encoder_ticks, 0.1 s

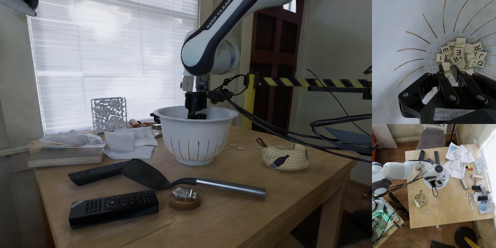R joints -5 46 -17 -92 17 135 -16, 649 -234 51, 0 0 -100, 22 97 0, 25. Camera 503 455 275, 24 -94 -23, -97 -25 1
1985,2570,1856,1006,2245,3586,1869,25

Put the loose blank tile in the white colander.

1988,2552,1852,1000,2240,3574,1868,35
